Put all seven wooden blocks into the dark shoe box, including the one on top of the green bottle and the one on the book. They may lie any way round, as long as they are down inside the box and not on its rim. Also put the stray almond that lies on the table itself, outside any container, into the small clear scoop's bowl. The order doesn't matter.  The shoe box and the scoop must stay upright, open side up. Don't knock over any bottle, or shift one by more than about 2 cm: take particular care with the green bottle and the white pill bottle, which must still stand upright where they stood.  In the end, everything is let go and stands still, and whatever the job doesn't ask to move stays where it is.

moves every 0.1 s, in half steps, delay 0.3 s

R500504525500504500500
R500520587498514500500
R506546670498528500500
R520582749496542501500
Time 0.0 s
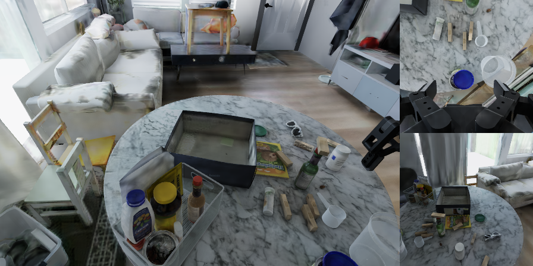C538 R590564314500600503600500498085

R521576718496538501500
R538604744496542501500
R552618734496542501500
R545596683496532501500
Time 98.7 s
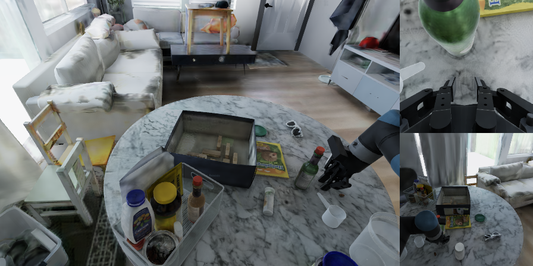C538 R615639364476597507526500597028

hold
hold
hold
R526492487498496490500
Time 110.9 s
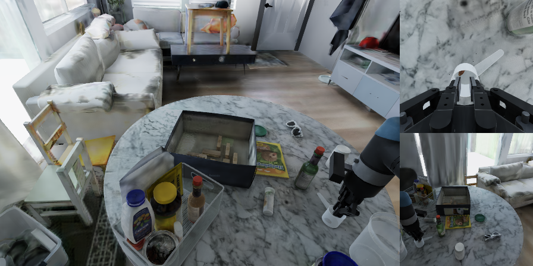C538 R607630332500600500548500588015

hold
R500480500
R500462500
R500428500
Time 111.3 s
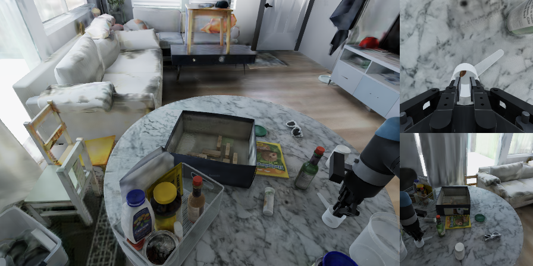C538 R607630332500600500548500588015

R500398500
R500370502
R500348500
R500346500
R500350500
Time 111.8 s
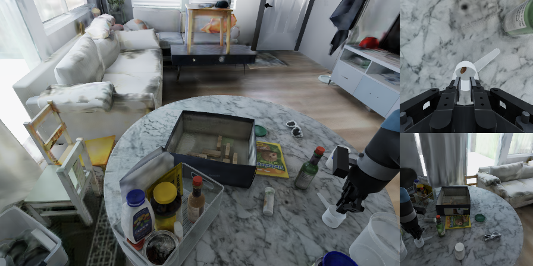C538 R607621332500600500548500588015

R500370500
R500388500
R500414500500500500540
R500436500500500500540
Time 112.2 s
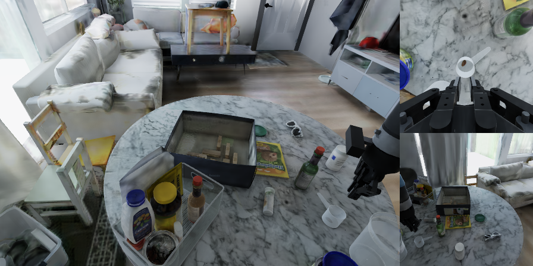C538 R607604332500600500548500588015

R500458500500500500540
R500474500500500500540
R500484500500500500540
R500490502500500500540
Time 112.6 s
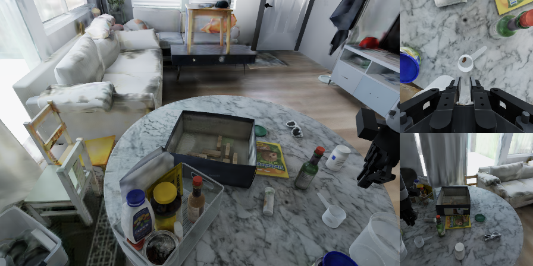C538 R607594332500600500548500588028

R500494502500500500530
R500498502500500500530
R500500500500500500519
R500502500500500500506
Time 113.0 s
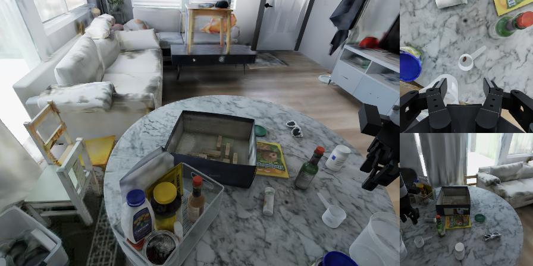C538 R607592332500600500548500588066

hold
hold
hold
hold
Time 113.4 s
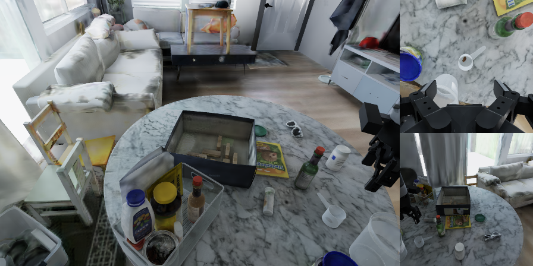C538 R607592332500600500548500588085

hold
hold
hold
hold
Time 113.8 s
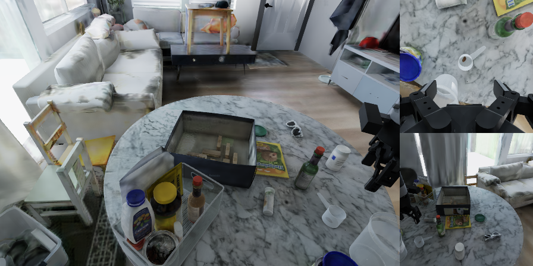C538 R607592332500600500548500588085

hold
hold
hold
hold
